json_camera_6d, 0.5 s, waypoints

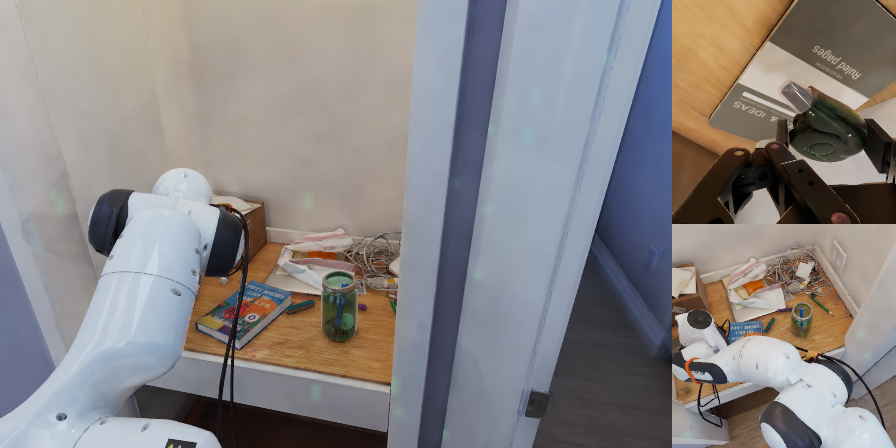R -474 151 1253, -34 63 69, -74 27 -61, 57. Camera 761, 0 -90 -43
{"arm": {"position": [-0.474, 0.151, 1.253], "rotation": [0.575, 0.726, -0.377, -0.742, 0.269, -0.614], "gripper": 0.057}}

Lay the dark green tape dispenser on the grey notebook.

{"arm": {"position": [-0.503, 0.194, 1.311], "rotation": [0.579, 0.743, -0.335, -0.734, 0.296, -0.611], "gripper": 0.017}}
